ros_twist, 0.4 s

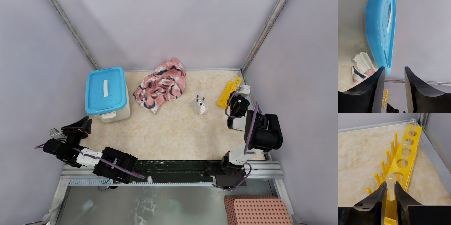R 419 -396 125, 97 -22 -11, -23 -97 -2, 10. L 216 423 215, 100 5 -7, 7 -1 100, 28. Camera -108 -23 859, 48 3 -87, 0 -100 -3

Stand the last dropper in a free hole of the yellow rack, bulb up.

right_twist: {linear: {x: 0.000, y: 0.000, z: 0.000}, angular: {x: 0.00, y: 0.00, z: 0.00}}
right_gripper: {position: 0.030}
left_twist: {linear: {x: 0.000, y: 0.000, z: 0.000}, angular: {x: 0.00, y: 0.00, z: 0.00}}
left_gripper: {position: 0.029}
